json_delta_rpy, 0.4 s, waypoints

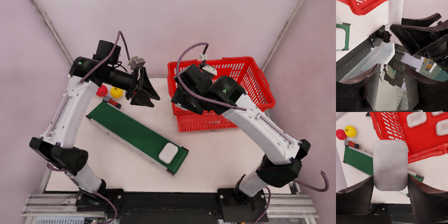R 272 -57 335, 71 12 -70, -22 -89 -39, 60. L 256 52 379, 6 -86 -51, -4 -52 86, 42. Camera -140 -8 872, 56 2 -83, 0 -100 -2

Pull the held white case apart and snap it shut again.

{"right": {"position": {"x": -36.2, "y": 33.5, "z": 16.5}, "rotation": {"roll": 5.4, "pitch": -3.1, "yaw": 8.9}, "grip": 0.21}, "left": {"position": {"x": -2.0, "y": -3.9, "z": -3.7}, "rotation": {"roll": -1.1, "pitch": 3.4, "yaw": -1.2}, "grip": 0.49}}
